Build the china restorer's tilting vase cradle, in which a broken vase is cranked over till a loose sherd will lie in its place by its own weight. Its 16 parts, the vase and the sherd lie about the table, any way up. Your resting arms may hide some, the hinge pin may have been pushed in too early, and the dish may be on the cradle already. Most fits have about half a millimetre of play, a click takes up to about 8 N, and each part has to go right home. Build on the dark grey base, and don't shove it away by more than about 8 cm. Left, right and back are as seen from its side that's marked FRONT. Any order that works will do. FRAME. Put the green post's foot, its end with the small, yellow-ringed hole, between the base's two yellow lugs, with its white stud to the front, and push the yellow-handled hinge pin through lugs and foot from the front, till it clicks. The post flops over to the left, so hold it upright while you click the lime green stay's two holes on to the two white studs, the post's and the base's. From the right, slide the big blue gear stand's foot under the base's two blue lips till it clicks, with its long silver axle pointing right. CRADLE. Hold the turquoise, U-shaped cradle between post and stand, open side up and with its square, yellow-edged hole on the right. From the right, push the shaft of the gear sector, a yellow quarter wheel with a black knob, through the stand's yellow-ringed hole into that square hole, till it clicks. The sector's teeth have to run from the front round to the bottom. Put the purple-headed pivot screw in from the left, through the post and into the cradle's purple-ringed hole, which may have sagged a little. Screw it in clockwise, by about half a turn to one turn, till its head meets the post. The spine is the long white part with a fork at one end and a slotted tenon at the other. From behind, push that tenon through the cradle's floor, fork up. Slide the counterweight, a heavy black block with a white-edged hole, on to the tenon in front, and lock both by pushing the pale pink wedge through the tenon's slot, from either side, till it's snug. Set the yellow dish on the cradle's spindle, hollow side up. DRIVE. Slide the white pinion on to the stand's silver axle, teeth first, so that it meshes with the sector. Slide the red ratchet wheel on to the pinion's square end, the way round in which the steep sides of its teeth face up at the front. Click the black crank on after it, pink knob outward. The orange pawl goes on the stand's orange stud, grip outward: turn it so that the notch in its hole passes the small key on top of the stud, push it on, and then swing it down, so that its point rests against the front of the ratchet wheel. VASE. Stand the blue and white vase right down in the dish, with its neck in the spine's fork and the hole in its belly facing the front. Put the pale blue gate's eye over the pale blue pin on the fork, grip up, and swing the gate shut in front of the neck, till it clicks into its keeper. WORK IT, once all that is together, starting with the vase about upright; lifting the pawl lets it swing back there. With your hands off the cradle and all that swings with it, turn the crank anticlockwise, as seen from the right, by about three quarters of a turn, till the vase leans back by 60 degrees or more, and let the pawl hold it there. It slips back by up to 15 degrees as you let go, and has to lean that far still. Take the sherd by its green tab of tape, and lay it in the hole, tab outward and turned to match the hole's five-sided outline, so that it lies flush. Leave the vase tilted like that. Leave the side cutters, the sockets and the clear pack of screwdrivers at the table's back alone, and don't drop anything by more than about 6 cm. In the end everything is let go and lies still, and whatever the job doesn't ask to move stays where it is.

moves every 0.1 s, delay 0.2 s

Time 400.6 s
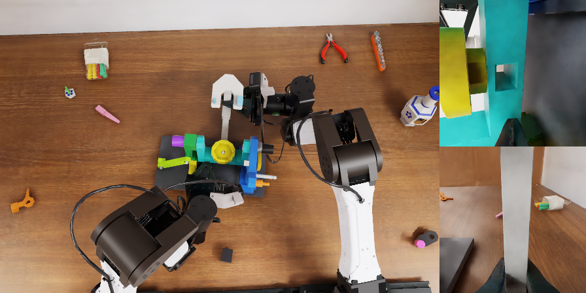C569 R504706360400499508508501600012 L496717323513532594500595468000

R499497494
R498493496
R498491497503500500490
R497491498503500501490
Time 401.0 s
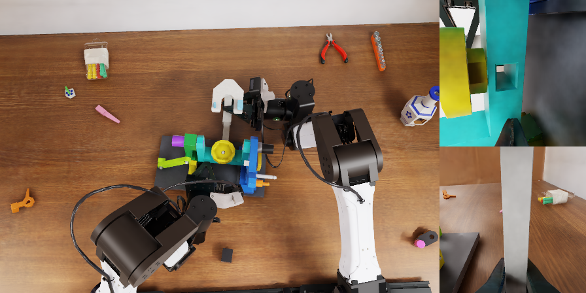C569 R505709358400500508508504600012 L496717323513532594501595468000

R497492498503500501490
R497493499
R497495499
R497494499
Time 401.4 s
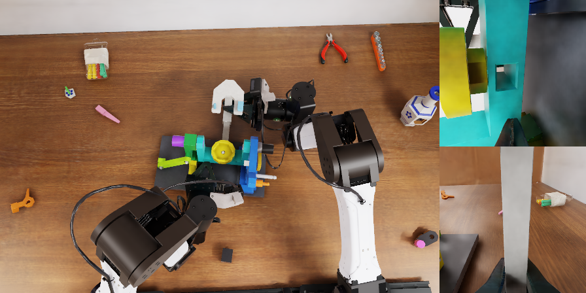C569 R505708358400499509509502600012 L496717323513532594501595468000

R497494499
R497495499
R498495499
R499497500
R501498500
hold
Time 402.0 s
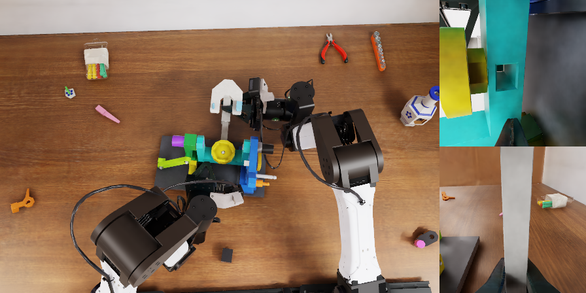C569 R504707357400499509509502600012 L496717323513532594501595468000

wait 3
R503500499
R504500498500501499490
R504501499
R503501500
